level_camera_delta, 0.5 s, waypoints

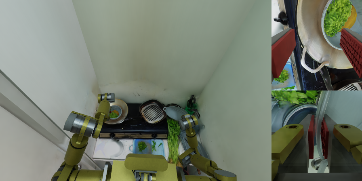R 422 1078 565, 13 88 46, -20 -43 88, 7. L -235 1024 583, 0 98 19, 8 -19 98, 55. Camera 1361, 0 76 65, 100 0 0

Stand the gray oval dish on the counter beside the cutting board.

R167518432506380511493 L500502498501500500502
